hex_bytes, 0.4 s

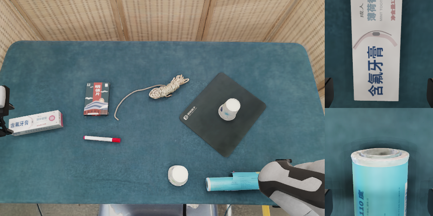R 412 832 33, -1 100 0, 3 0 -100, 85. L -540 751 240, 0 100 -1, 20 -1 -98, 85. Camera 857, 0 93 36, 100 0 0

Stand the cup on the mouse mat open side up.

8037FE7467DC8017C60008057FF7FF800800800010
